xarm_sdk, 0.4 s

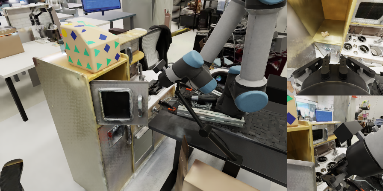R 352 273 374, 68 14 -72, 20 -98 0, 29. Camera -86 940 869, 48 -69 -54, -82 -57 0
arm.set_servo_cartesian([352.0, 273.3, 374.5, 179.7, -44.1, 12.0])
arm.set_gripper_position(288)

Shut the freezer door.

arm.set_servo_cartesian([326.3, 272.1, 391.5, 179.9, -36.9, 12.9])
arm.set_gripper_position(4)
